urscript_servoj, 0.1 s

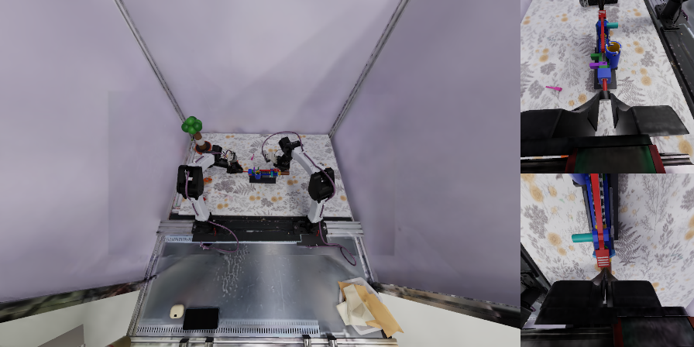R joints 22 109 94 -67 -18 -60, 341 -140 121, 3 34 -94, 99 -10 0, 0. L joints -6 108 73 -44 70 77, 346 127 114, -2 -94 -33, -100 2 0, 21. Camera -175 -4 972, 50 0 -87, 1 -100 0
servoj([0.3909, 1.8970, 1.6443, -1.1657, -0.3109, -1.0499]) # right
rq_move(255) # right
servoj([-0.0971, 1.8836, 1.2754, -0.7655, 1.2224, 1.3512]) # left
rq_move(192) # left

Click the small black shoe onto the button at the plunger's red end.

servoj([-0.0920, 1.8920, 1.2649, -0.7564, 1.2209, 1.3633]) # left
rq_move(255) # left
